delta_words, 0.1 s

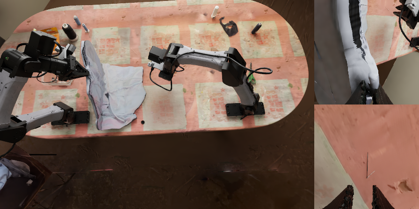R 40 950 406, -6 100 3, 40 0 92, 22. L -298 715 320, 64 76 10, 75 -65 14, 9. Camera 1010, -1 97 25, 100 1 0

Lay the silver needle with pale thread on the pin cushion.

R right 1 down 34 away 2 tipnear 1 tipright 3 open 1 L close 9
